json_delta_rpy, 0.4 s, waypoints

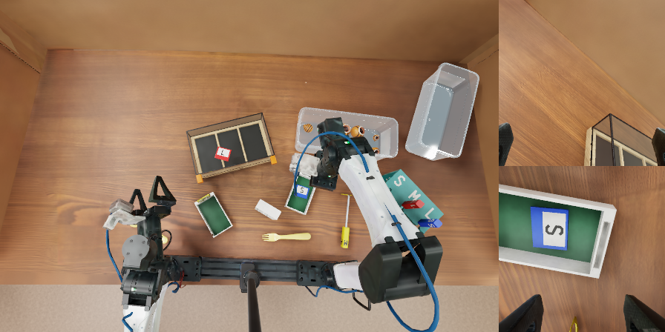R 288 -198 97, -7 1 -100, 98 -19 -7, 51. L 228 286 175, 95 25 -19, 31 -76 58, 94. Camera 156 9 862, 20 0 -98, 4 -100 0

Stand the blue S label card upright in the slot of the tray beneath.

{"right": {"position": {"x": -30.5, "y": 28.8, "z": -21.7}, "rotation": {"roll": -9.7, "pitch": -1.3, "yaw": -4.3}, "grip": 0.61}, "left": {"rotation": {"roll": 0.0, "pitch": -0.1, "yaw": 0.0}}}
